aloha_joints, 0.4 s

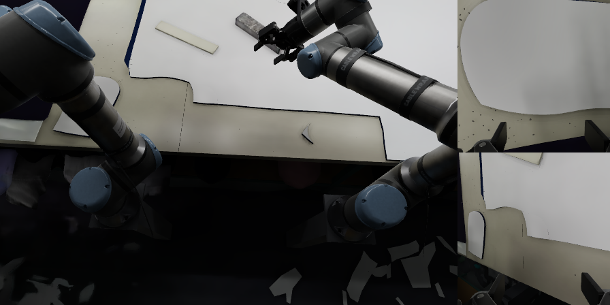R joints -54 -92 -112 -42 120 42, 452 -69 271, 0 62 -79, 0 -79 -62, 88. L joints -41 -99 -118 -53 90 148, 417 671 89, 0 0 -100, -99 17 0, 87. Camera -178 25 955, 39 0 -92, 5 -100 2
[-0.721, -1.727, -2.059, -0.924, 1.573, 2.587, 1.00, -0.940, -1.600, -1.948, -0.734, 2.097, 0.738, 1.00]

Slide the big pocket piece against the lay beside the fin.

[-0.709, -1.782, -2.065, -0.862, 1.573, 2.599, 1.00, -0.940, -1.600, -1.948, -0.735, 2.096, 0.737, 1.00]
